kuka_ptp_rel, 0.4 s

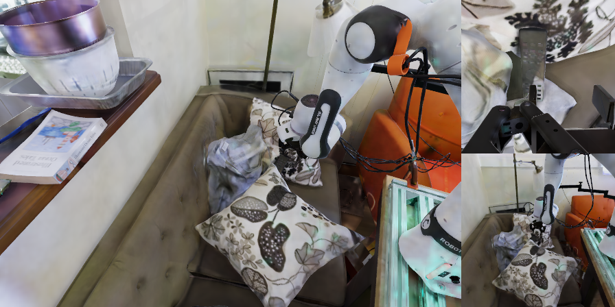R joints -30 53 -12 -120 -22 187 -98, 435 -370 215, 11 -23 -97, -99 8 -13, 63. Camera 316 479 989, 32 -66 -68, -90 -44 0

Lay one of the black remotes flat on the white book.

PTP_REL {A1 0.51, A2 -0.14, A3 -0.46, A4 -0.32, A5 0.07, A6 0.15, A7 0.59}
GRIP(63.7)
